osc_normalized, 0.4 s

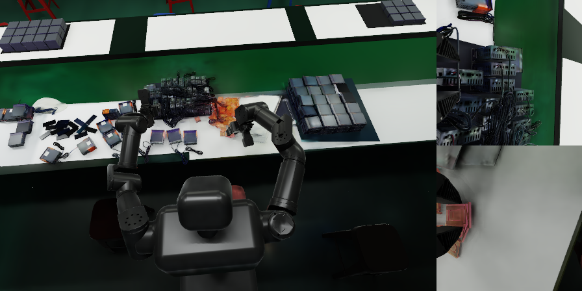R 594 -145 15, 26 24 -93, -28 95 16, 28. L 744 283 118, 77 4 -63, 5 -100 0, 38. Camera -140 -38 1232, 48 -2 -88, -8 -100 -2

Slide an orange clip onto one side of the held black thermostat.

[0.000, 0.000, 0.000, 0.000, 0.000, 0.000, 1.00, 0.121, 0.001, -0.049, 0.001, 0.055, -0.048, 0.17]
